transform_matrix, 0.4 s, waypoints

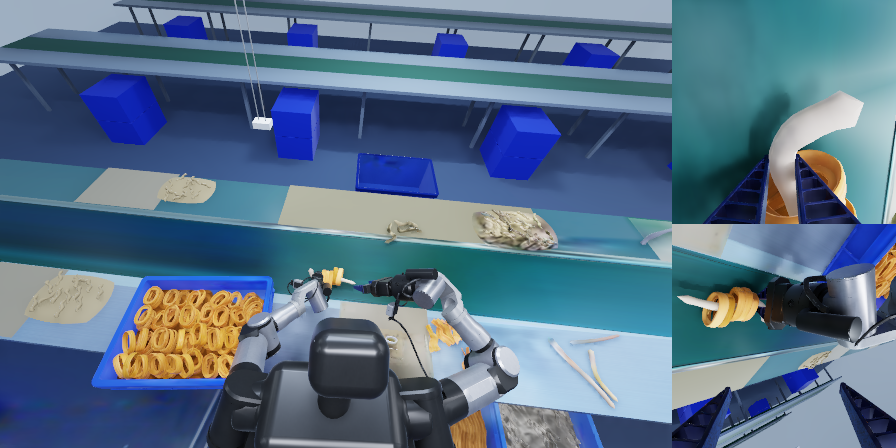R 419 -109 307, 30 65 -70, -50 73 46, 87. L 584 87 22, 65 8 -76, 76 -10 64, 22. Camera -76 11 1264, 64 -1 -77, 3 -100 3
right matrix: -0.811 -0.501 0.303 0.419 -0.212 0.733 0.646 -0.109 -0.546 0.460 -0.701 0.307; gripper: 0.087
left matrix: 0.025 0.759 0.650 0.584 0.992 -0.101 0.080 0.087 0.126 0.643 -0.755 0.022; gripper: 0.022

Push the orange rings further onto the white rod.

right matrix: -0.811 -0.501 0.304 0.419 -0.212 0.734 0.645 -0.109 -0.546 0.458 -0.701 0.307; gripper: 0.088
left matrix: 0.024 0.760 0.650 0.583 0.992 -0.101 0.080 0.087 0.126 0.642 -0.756 0.021; gripper: 0.040
